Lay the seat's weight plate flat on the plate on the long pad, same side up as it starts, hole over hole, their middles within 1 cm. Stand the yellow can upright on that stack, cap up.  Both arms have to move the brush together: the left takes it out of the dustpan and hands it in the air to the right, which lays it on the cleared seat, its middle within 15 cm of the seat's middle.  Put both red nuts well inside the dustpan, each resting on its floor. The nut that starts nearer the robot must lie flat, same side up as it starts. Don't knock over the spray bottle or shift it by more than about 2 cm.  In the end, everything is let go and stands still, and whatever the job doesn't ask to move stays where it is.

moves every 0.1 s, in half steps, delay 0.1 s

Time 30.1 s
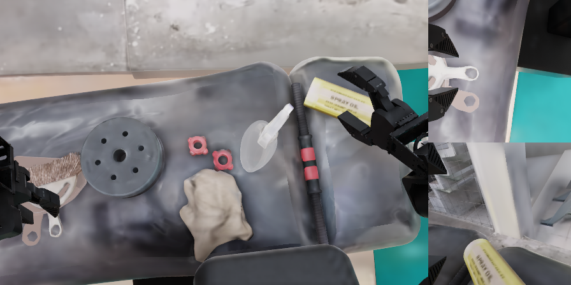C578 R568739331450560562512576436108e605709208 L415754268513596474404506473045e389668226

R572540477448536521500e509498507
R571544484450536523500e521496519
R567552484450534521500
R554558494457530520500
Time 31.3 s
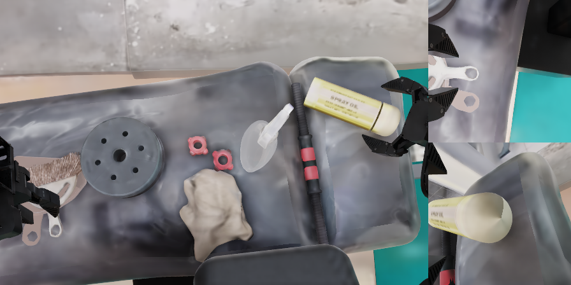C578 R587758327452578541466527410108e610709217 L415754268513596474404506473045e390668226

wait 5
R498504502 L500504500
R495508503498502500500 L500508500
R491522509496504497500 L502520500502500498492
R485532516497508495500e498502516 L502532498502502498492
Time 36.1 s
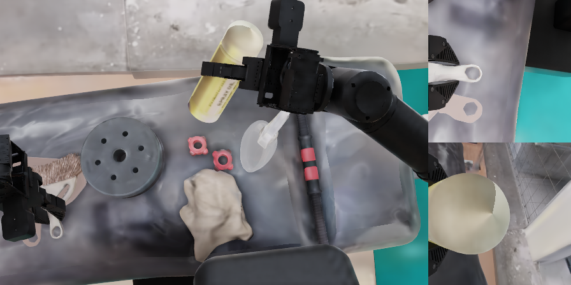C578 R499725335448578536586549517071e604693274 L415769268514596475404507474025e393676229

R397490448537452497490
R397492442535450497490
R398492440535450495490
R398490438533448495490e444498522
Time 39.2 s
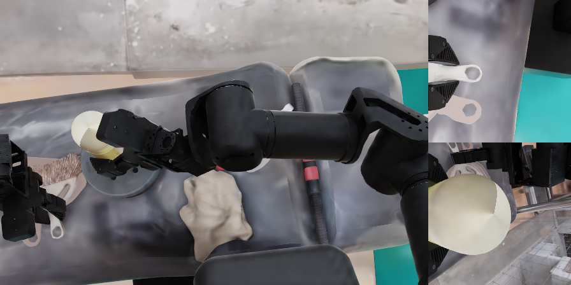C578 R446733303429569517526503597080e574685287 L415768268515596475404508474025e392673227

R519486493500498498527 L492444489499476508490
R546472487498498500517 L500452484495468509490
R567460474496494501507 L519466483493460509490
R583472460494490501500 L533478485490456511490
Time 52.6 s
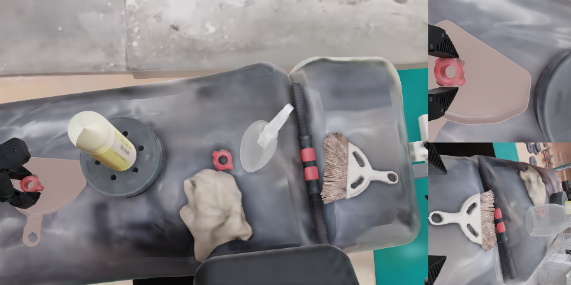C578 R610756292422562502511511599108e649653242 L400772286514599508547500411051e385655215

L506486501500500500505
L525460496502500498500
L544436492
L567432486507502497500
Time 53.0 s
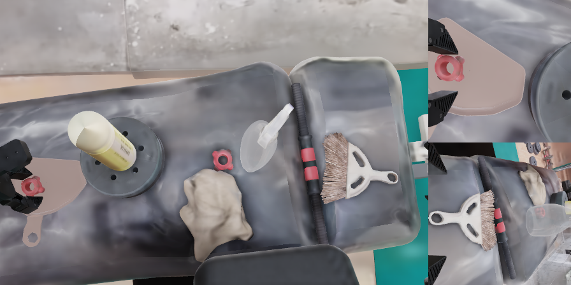C578 R610756292422562502511511599108e649653242 L404766283515599507547500412055e385652212

L590436481507502493500
L607448472507504493500
L615456473509504493500e500468490
L626464472507504491500e500478502
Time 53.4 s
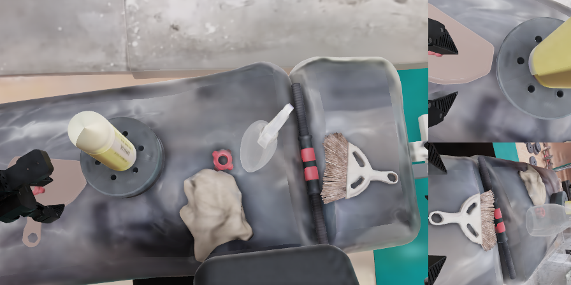C578 R610756292422562502511511599108e649653242 L422756278519598512547502412055e385646207

L622472470505506493500
L627478477505508491500
L630480485506508489500
L629480501506508487500
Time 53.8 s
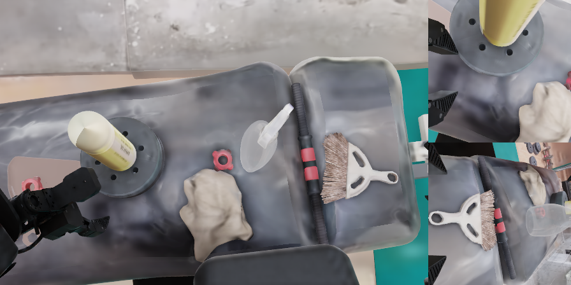C578 R610756292422562502511511599108e649653242 L450751272526595515544502410055e385649211

L627482513508510487500
L623486533508510487500
L621488544506512487500
L610492563504510488500
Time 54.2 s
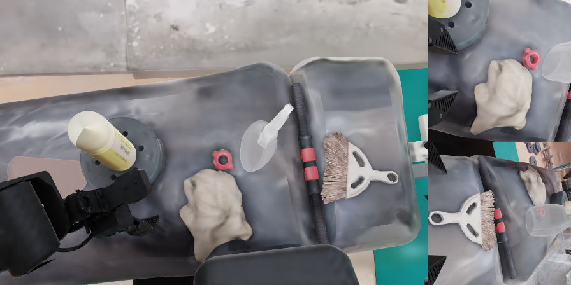C578 R610756292422562502511511599108e649653242 L476749276536592515538501407055e389664225

L602494572503510490500e560598588
L597498581503508494500e573592590
L602502576501506494500
L590508574503506496500
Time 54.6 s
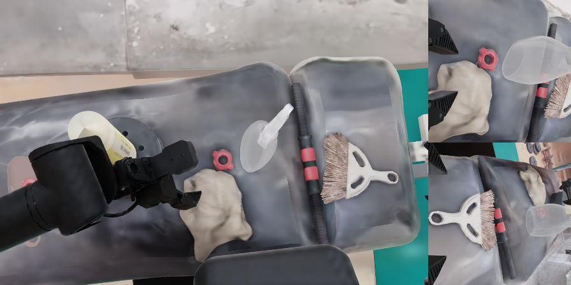C578 R610756292422562502511511599108e649653242 L498749290541590514531500405055e401680243

L578516562
L549518540
L525512524
L508506515
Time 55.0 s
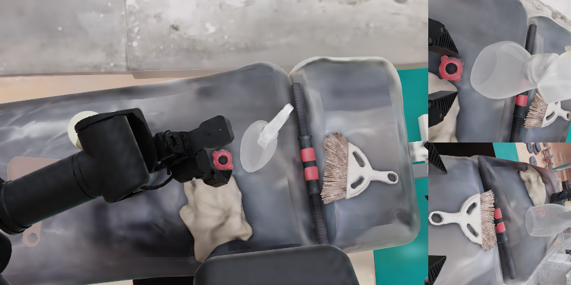C578 R610756292422562502511511599108e649653242 L509752298542590513530500405055e412686253

L505498509
L501498504
L501496504
L501496504
L501498504
hold
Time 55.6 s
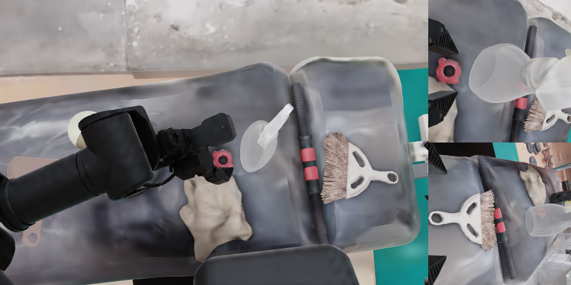C578 R610756292422562502511511599108e649653242 L509753299542590514530500405055e413686254

hold
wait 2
L500504502498502502500
L500510502
L502530502499500504500
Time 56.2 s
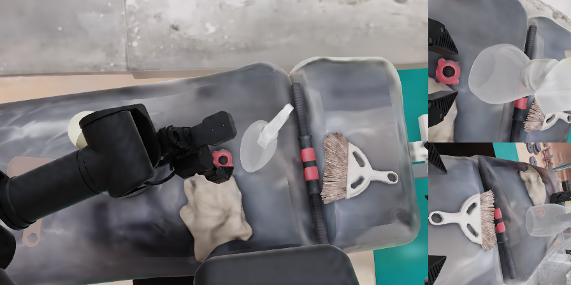C578 R610756292422562502511511599108e649653242 L509753300542590513529500404055e413687255

L502548500
L501558496498502502500
L497560493
L497542491
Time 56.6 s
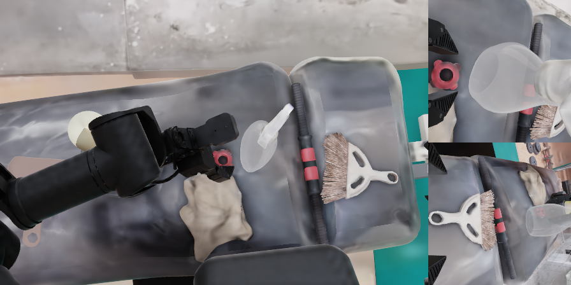C578 R610756292422562502511511599108e649653242 L509763301541591513529501404055e415688255

L499526492
L501512496498500502460
L499506496498500502460
L499502496500500500460
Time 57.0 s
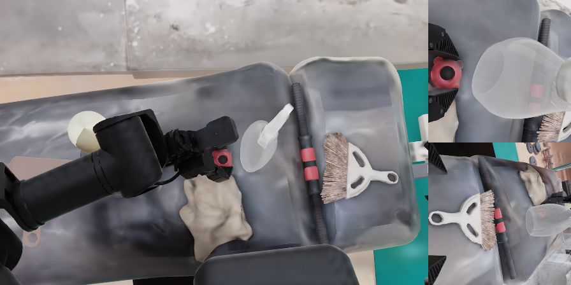C578 R610756292422562502511511599108e649653242 L510766300540591512529500404041e415689254

L498502498500500500460
L498502498500500500460
L498502498500500500460
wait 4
L496492497
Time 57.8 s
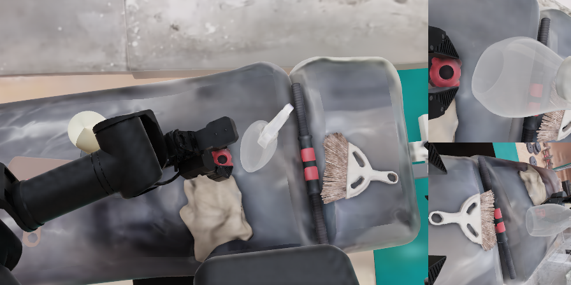C578 R610756292422562502511511599108e649653242 L510766300540591512529500404042e415688254

L495480495
L485444492
L475414488503500494490
L455404479503502492490
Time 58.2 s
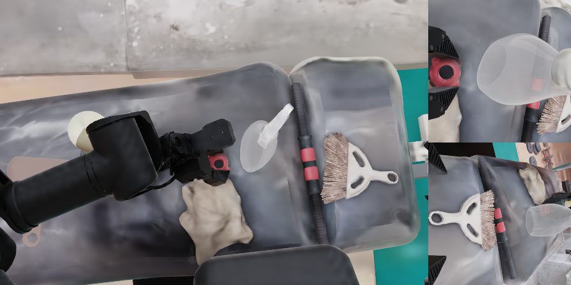C578 R610756292422562502511511599108e649653242 L506757297541590511529498404042e410685251

L437410462501502492490
L424430456501500494490
L416448451501500494490
L407468444496498497490
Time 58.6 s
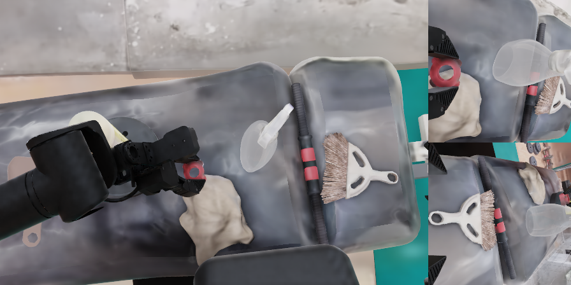C578 R610756292422562502511511599108e649653242 L493744288545589510528497404042e397674240

L401478443494494501490
L397488446493492503490
L392498449493490505490
L387510457493488509490
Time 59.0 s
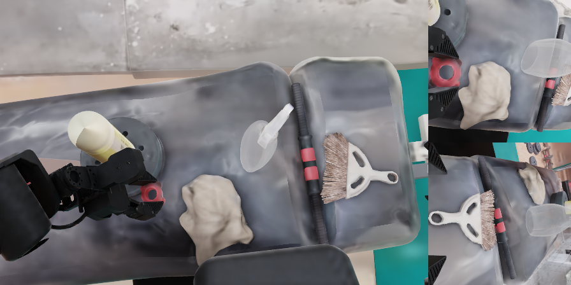C578 R610756292422562502511511599108e649653242 L471740277544590509533493406042e386656219

L384516464491486509490
L379522482493484507490
L375530497497482508490e507434469
L382536519503482505490e504456488
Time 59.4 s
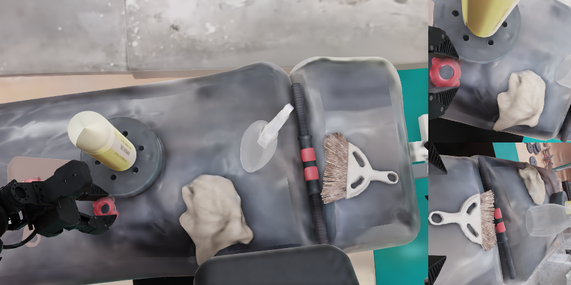C578 R610756292422562502511511599108e649653242 L444744271538592509544491411042e385641206

L383542535505484505490
L396556545508484503490
L407566555510484500490
L432576546508488499490
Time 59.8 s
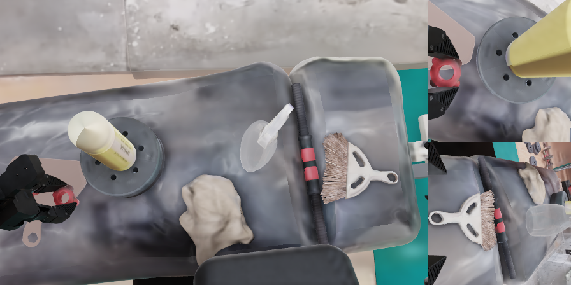C578 R610756292422562502511511599108e649653242 L423755281535592519553497416042e385641206

L448580537508490501490
L477562521504494499490
L487544508
L497522508502500500514
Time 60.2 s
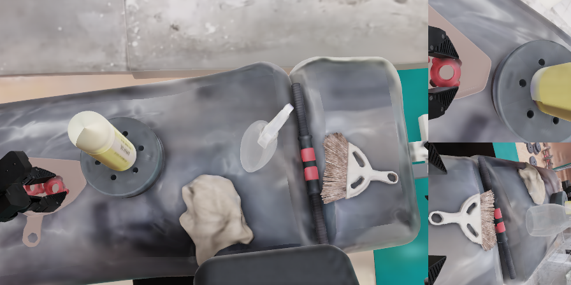C578 R610756292422562502511511599108e649653242 L416768285534591523557500418042e385649210

L501508504502500500513
L501500504500500498511
L501498504500500498505
L501480504
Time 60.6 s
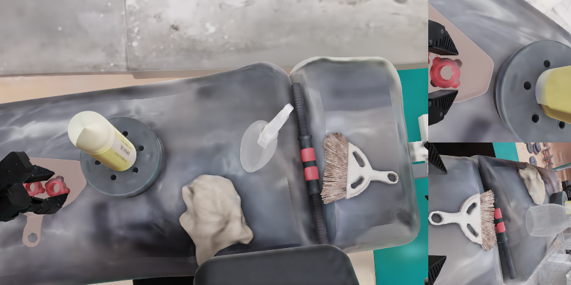C578 R610756292422562502511511599108e649653242 L416769285534591523557500418053e385650210

L501462504
L493436505502500500515
L489420504502500500515
L481418505502502500540
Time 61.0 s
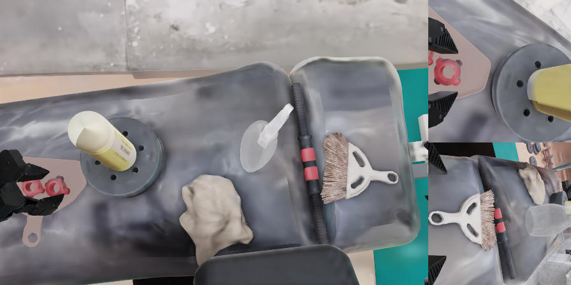C578 R610756292422562502511511599108e649653242 L415761285534591523558499418060e385645208

L479422503502502500540
L485446504502500500534e505458491
L491468505502500500518e504472499
L500488500500502500507
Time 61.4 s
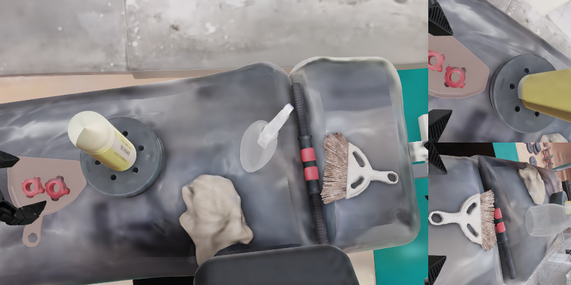C578 R610756292422562502511511599108e649653242 L411747285534591524557500418107e386635204

L502494502
L504498503
hold
hold
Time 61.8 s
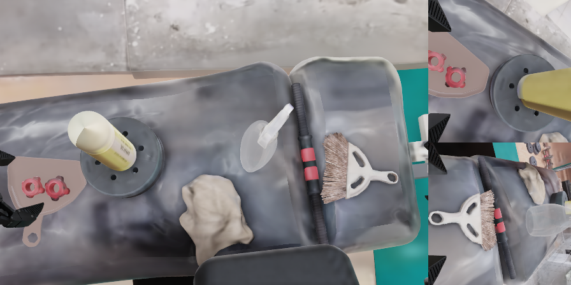C578 R610756292422562502511511599108e649653242 L411747285533591524557500418109e386634204

hold
hold
hold
hold
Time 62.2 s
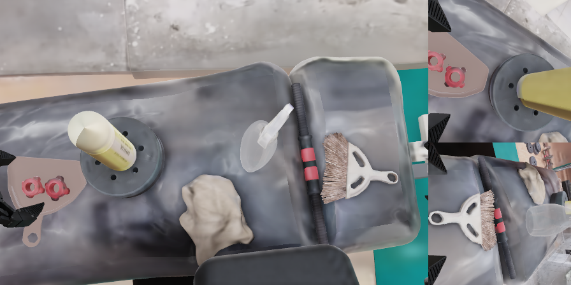C578 R610756292422562502511511599108e649653242 L411747285534591524557500418109e386634204

hold
hold
hold
hold
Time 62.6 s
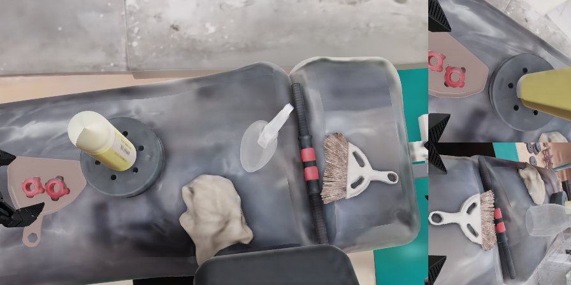C578 R610756292422562502511511599108e649653242 L411747285534591524557500418109e386634204

hold
hold
hold
hold
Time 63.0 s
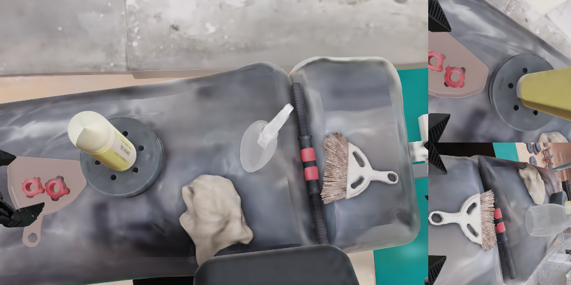C578 R610756292422562502511511599108e649653242 L411747285534591524557500418109e386634204

done
